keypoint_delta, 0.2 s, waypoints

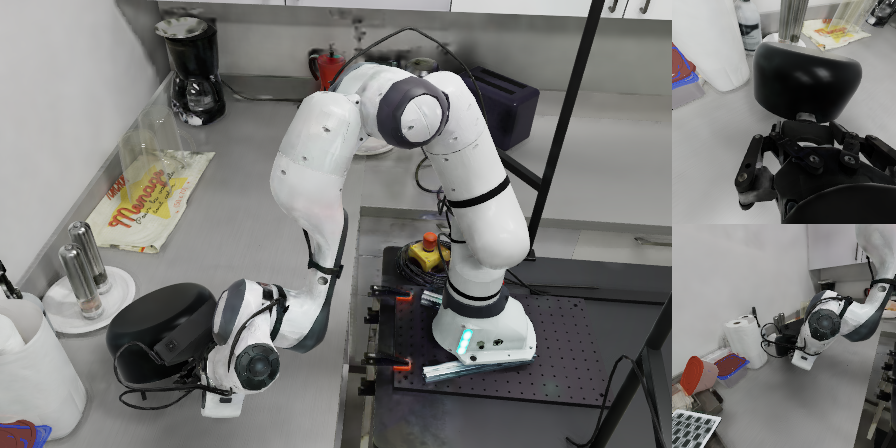R -270 953 715, -47 69 55, 66 -14 74, 83. Camera 1108, 0 64 77, 100 0 0

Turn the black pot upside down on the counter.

R508550482528494533475504473
